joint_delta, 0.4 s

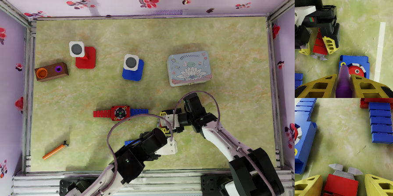R joints 23 113 51 -8 -52 -64, 272 -45 13, -12 80 -58, 99 14 -1, 47. L joints -52 94 68 -40 12 30, 204 -20 117, 8 -44 -90, -99 -11 -4, 13. Camera 307 20 862, 9 0 -100, -2 -100 0

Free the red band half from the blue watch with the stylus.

R500466489500499500499 L518375483487510520487
